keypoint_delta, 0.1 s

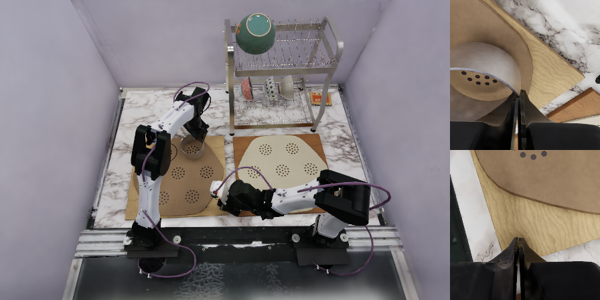R -15 942 283, -75 64 18, 24 0 97, 0. L -108 905 574, -6 98 18, 75 -8 66, 4. Camera 972, 0 87 50, 100 0 0

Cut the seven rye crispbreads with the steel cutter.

R511515496514516495514516495 L499518502490500499497499504
